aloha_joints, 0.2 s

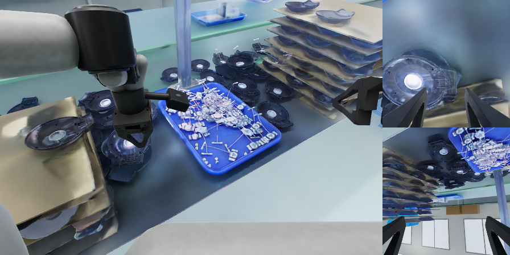R joints 51 72 126 -142 7 -67 -67, 324 -243 262, 77 4 -63, -3 100 4, 89. L joints -78 73 -71 -144 16 70 -64, 348 172 147, 0 1 -100, -98 -19 0, 42. Torso joints 480. Base. Camera 64 60 466, 70 -1 -72, 0 -100 0
[-1.365, 1.277, -1.236, -2.505, 0.281, 1.224, -1.122, 0.47, 0.892, 1.259, 2.191, -2.480, 0.116, -1.163, -1.173, 0.99, 0.480, 0.000, 0.000, 0.000]

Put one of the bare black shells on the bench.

[-1.365, 1.277, -1.235, -2.505, 0.281, 1.225, -1.123, 0.47, 0.892, 1.259, 2.191, -2.480, 0.116, -1.164, -1.173, 0.99, 0.480, 0.004, 0.009, -0.018]
